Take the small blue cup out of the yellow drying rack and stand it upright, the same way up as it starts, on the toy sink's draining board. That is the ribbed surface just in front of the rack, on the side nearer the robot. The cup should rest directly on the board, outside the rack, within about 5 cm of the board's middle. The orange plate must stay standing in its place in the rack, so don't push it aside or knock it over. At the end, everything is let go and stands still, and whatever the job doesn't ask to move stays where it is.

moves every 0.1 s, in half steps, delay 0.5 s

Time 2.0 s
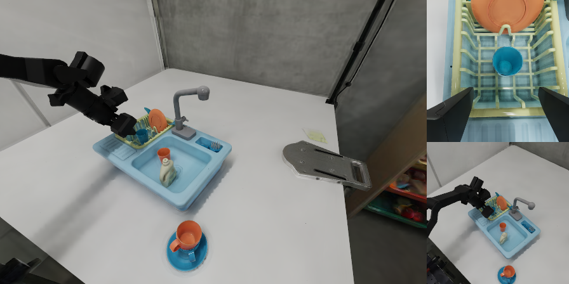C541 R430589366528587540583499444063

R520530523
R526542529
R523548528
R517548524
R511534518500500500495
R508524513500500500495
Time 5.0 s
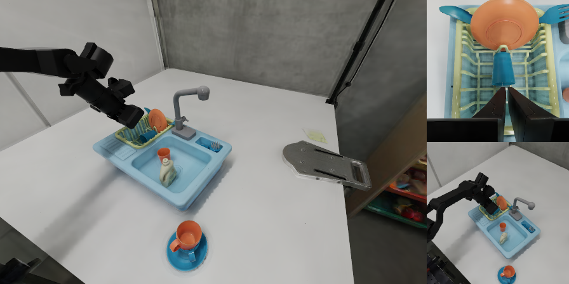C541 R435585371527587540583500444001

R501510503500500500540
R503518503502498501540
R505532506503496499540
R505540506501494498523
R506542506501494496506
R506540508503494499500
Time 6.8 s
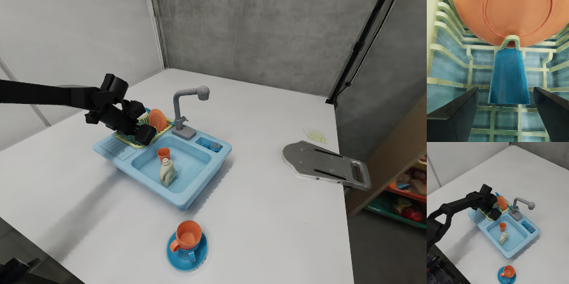C541 R438605376526585545586500449053

R500500500500500500490
R501502498498500499490
R500502500498500499495
R500500500500500500490
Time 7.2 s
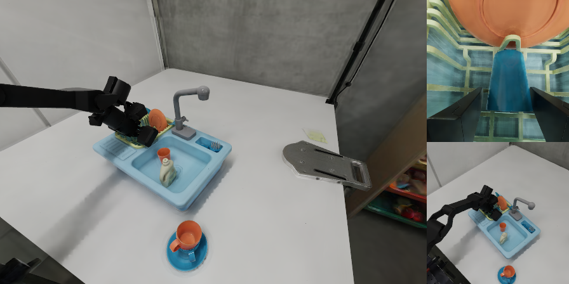C541 R438606377526585545586500449041

R498502499500500500495
R501502498500500500495
R500500500500500500495
R500502500500500500505
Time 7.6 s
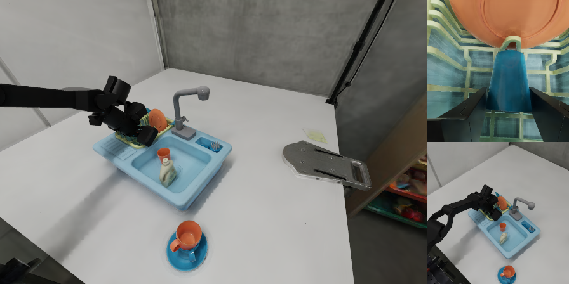C541 R438606377526585545586500449036

hold
hold
R497486497
R495474494
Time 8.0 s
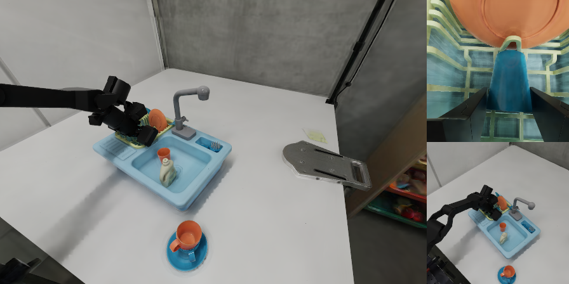C541 R438606377526585545586500449036

R493448489
R490426484
R488420477
R487424475
R489446476
R490464480
R495482490
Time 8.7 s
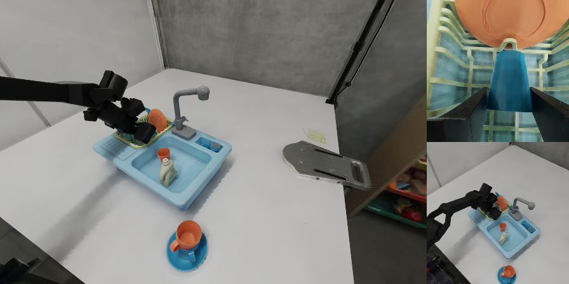C541 R437596374526585545587500450036

R499492497
R502496501
hold
hold
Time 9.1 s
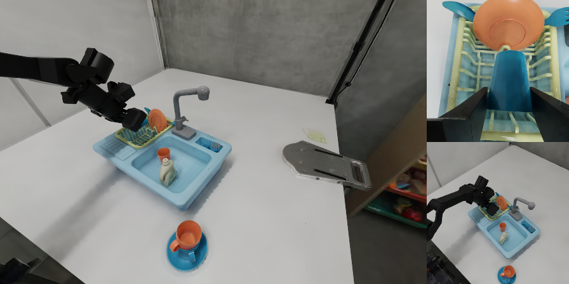C541 R435586370526585545587500450036

R499496497497486491500
R495492494493470481500
R491492489488446465500
R490490484483430453500
R486490479480418443500
R486490477478414438500
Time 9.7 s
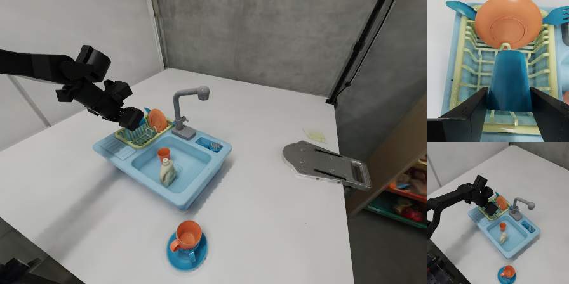C541 R434585369526585545587499451036

R485490474476414436500
R485492474475414433500
R484492476475416431500
R485494474474418429500
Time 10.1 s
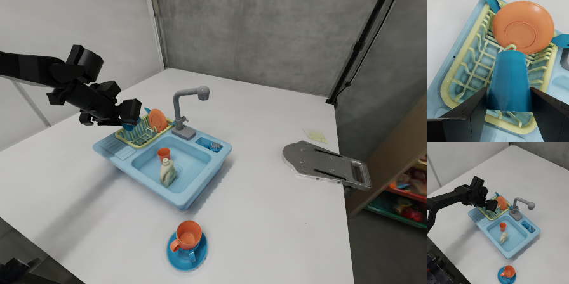C541 R432583366529581550593464505036

R483498474474420429500
R484498476472420428500
R486502479471422426500
R488504479472424424500
